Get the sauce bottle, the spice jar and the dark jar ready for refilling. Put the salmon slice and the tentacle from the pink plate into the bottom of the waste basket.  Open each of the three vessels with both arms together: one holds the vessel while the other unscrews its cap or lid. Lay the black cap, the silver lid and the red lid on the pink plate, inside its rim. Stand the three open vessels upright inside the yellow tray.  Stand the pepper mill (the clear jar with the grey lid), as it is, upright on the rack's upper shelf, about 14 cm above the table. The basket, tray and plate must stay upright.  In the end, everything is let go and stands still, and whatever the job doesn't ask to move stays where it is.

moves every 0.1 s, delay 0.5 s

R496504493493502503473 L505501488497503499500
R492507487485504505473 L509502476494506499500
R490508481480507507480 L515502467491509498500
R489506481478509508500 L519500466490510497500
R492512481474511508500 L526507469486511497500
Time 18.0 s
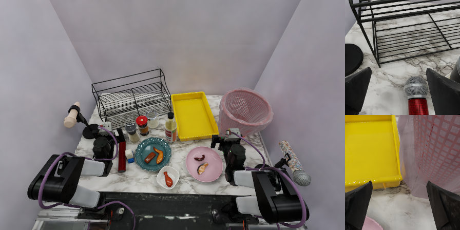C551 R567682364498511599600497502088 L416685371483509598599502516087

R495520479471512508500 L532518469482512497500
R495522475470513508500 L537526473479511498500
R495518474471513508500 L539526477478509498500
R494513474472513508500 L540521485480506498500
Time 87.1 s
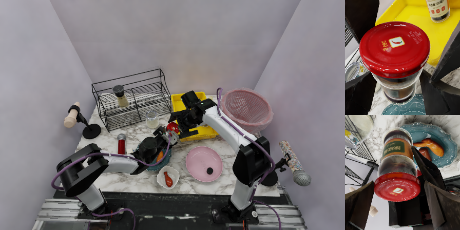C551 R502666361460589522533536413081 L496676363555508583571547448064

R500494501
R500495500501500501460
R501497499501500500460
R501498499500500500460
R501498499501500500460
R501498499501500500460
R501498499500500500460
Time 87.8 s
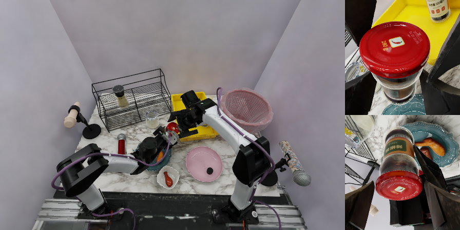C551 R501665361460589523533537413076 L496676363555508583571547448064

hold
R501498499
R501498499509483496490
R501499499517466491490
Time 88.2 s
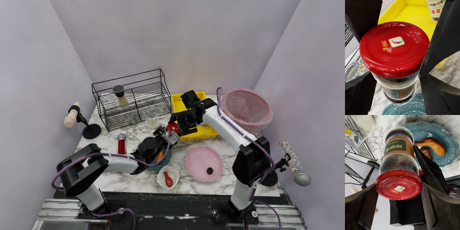C551 R501665361460589523533537413066 L496676363555508583572547448064

R501498499524450487490
R500501499528439483490 L499503499
R499506499529434481490 L498508498
R499509499530431480490 L497511497497500502490
R499509498530431481490 L497511498497500502490
R499510498529431481490 L497511498497500502490
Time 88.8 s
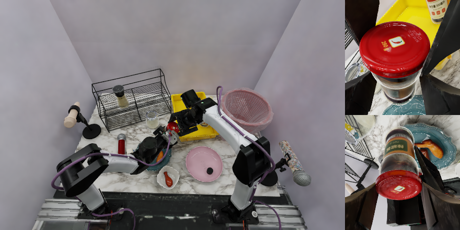C551 R502664361460588524544542420066 L497675364555506583572547449064

R500510499521449485490 L497510498498500503490
R499510499512466490490 L497510498498500503490
R504499496505481494490 L497509498498500503490
R508489495501489497490 L498505498
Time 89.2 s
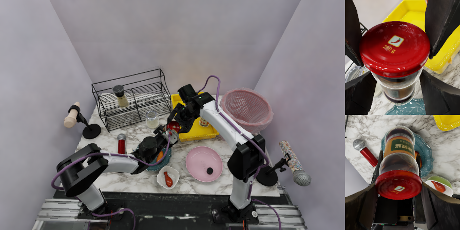C551 R501662362461588525583546469066 L497673364555504583572547449064

R515483495497497500490
R523482496493504502490 L501495501
R530492495488511504490 L501493501503500498490
R536496497486517506490 L501493501502500498490
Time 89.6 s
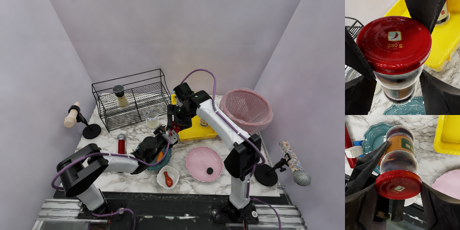C551 R501661361461588526592535518066 L497675363556507583571547448064

R537506493486521506490 L511487509502502493490
R535516487487522505490 L520480518502503488490
R531525483488521503490 L529475526501505484490
R526528488491521502490 L537470532501506481490
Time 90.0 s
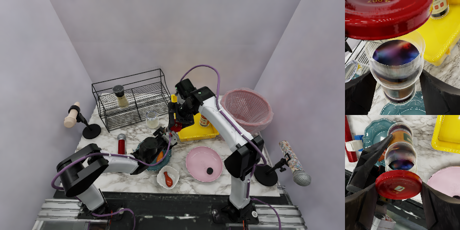C551 R504656360461589525592534521066 L496677363555510583570547447064

R524530493493521501490 L541468533501507480490
R525532496493522500490 L543470531501507479490
R527534497493523498490 L544478530499508480490
R528534496493523497490 L544484530498508481490
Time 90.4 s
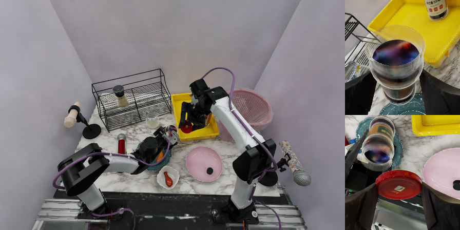C551 R517657357464591522593537498066 L497677364556509582571545446064

R529535495493524496490 L543490529496508482490
R530536494493523495490 L543492529494508483490
R530537494493523494490 L541495528491507486490
R530538493492523494490 L540498528488507489490
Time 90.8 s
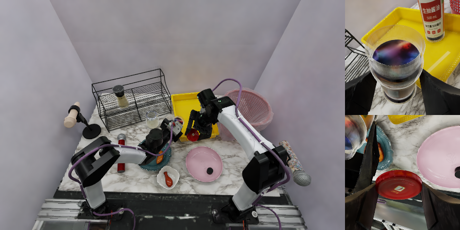C551 R525665351469593520591536477066 L507673374559502580575533443064

R530538493491523494490 L535507523483507494490
R530538491490523494490 L531517520479507499490
R530539491490524493490 L522531512481506502490
R530541490489524492490 L515541507484505503490
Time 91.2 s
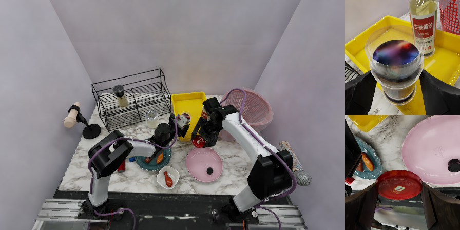C551 R534674347477596518585529456066 L518675382564499577576520438064

R527542490488524492490 L509546502489503502490
R524542492488524492490 L507543501492502501490
R518535494489519493490 L507524502496502499490
R513537494490514494490 L507503503499502497490
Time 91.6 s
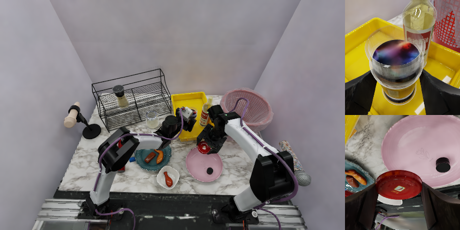C551 R542684344486598513576519437066 L528677389567504574574507433064

R510537494491511495490 L506499502499502497490
R509537493492509496490 L506498502499502498490
R509534493492507497490 L506499502
R508531494493506497490 L506499502
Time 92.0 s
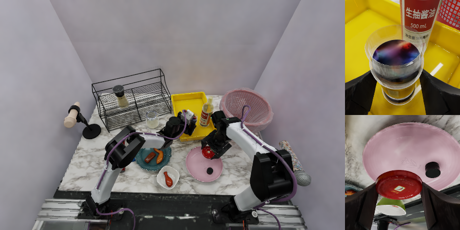C551 R548692342494600507562510422066 L529691390568516572572503431064

R508527494494504498490 L506499502
R507527493494503498490 L505499502
R507526492494503498490 L502498501
R507526492494503498490
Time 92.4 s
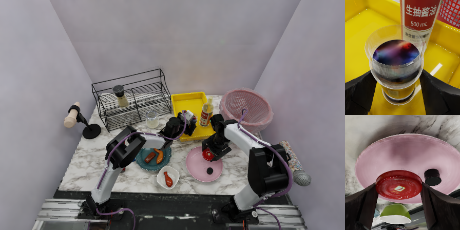C551 R550699341497600503555505417066 L529692390568516571572502431064

R507526492494503498490
R507523491494502498490
R507521491494502498490
R508518490494502498490
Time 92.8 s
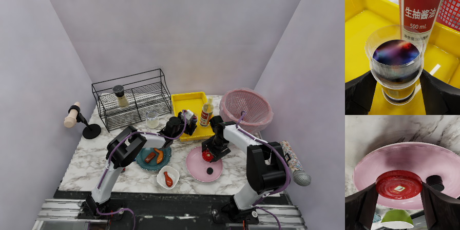C551 R550702342497600503553504415066 L530692391569515571571501430064

R508517490493502497490
R508517489493502497490
R508517489493502497490
R507514489494502498490
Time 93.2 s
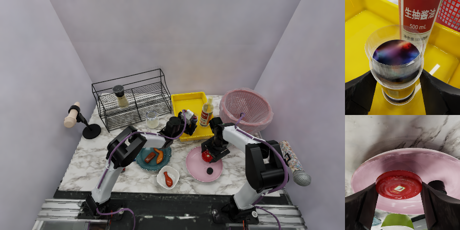C551 R550705342497600504553505415066 L530692391569515570571500430064

R505509493496502499490
R502502498
hold
hold
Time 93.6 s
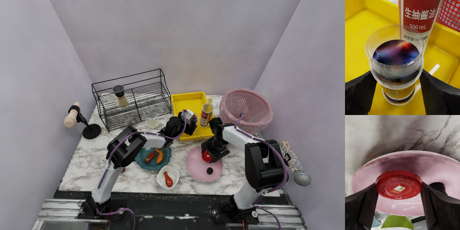C551 R550706342498600503553503415066 L530692391569515570571500430064

hold
R499500500500500500514 L499499500500499500523
R499500500500500500512 L499499500500499500523
R499500500500499500511 L499499500500500500523
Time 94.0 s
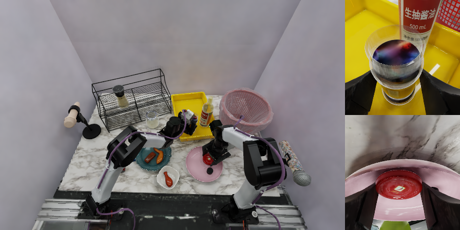C551 R552709340499600498551499414066 L530692391569515570571500430064

L498505498
L497512497498500502500
L497516497497500503500
L497516497497500503500
L497516497497500503500
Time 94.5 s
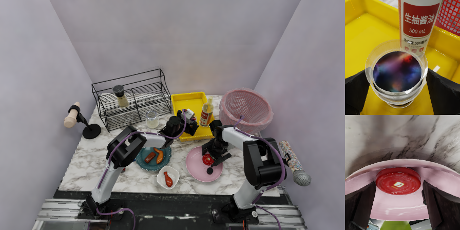C551 R552709340499600498551499414077 L531689391570512571571500430085

L497516497497500503500
R500490501 L491506491497499503500
R500479501 L486496486497499503500
R500467501 L478487478497497502500
R499456501 L476472475499496499500
R500454499 L472469475500492498500
R501455496 L470476474499489498500
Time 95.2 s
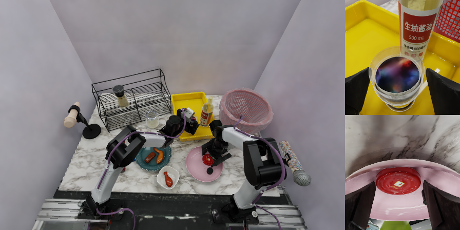C551 R552709340499600498551499414077 L531688391570511571571500430086

R501466494 L467489477499484499500
R501477493 L464497480499481499500
R501485494 L460500489500477499500
R501487496 L457499496501474498500
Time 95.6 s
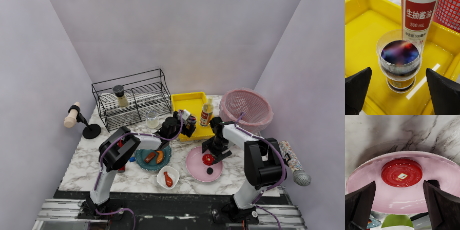C551 R552704341499600498551499414077 L524685386568515572573500431086

R500487498 L455497502502472498500
R500487499 L455497504502471498500
R499488500 L455498504502471498500
R500490501 L455499503502471498500
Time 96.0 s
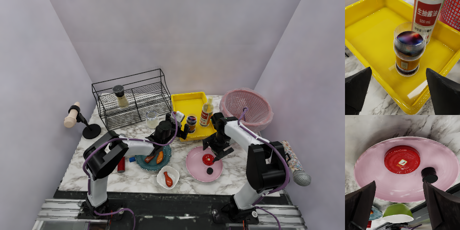C551 R552697341499600498551498414077 L513681379558515580581500442086

R499495501 L454501502503471498500
L453502502503471499500
L466501501502478499500
L467502501502480499500
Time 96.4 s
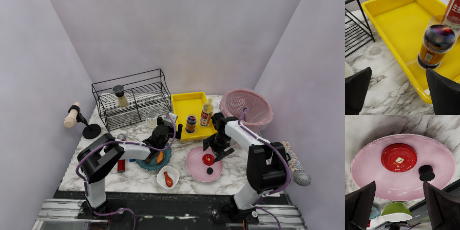C551 R552696340500600497551498414077 L501681379536515592593501464086

L469503501501481499500
L469505501501481499500
L475506500501485500500
L477507500500487500500
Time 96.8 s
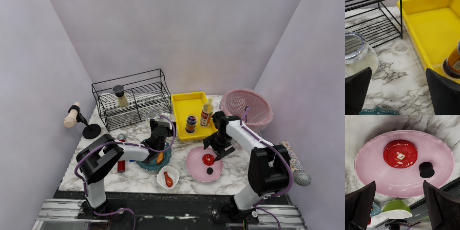C551 R552693340499600499551500414077 L489681381511513599599501489086

L479509501500489501500
L481510500499489501500
L483511500499490501500
L485512499499491502500
